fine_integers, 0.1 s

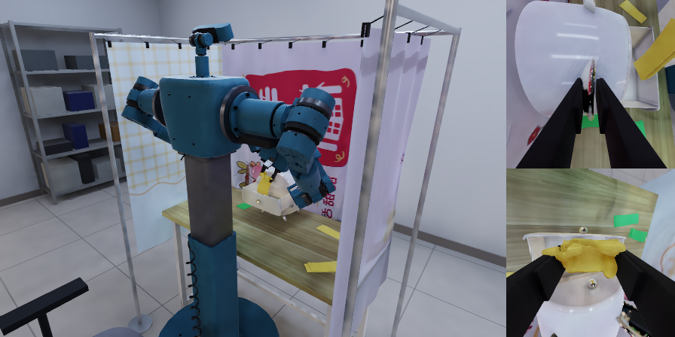R 312 -32 258, -7 36 -93, -3 93 37, 49. L 462 73 266, 0 -53 -85, -100 -1 1, 12. Camera -692 -782 750, 72 60 -34, 64 -77 0
31157,-3243,25839,638,-30231,-5718,4852,46201,7281,26619,19132,-18923,5427,1201

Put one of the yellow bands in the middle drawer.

30830,-1769,25509,631,-30288,-5211,4311,46407,7551,26620,19201,-18872,5427,718
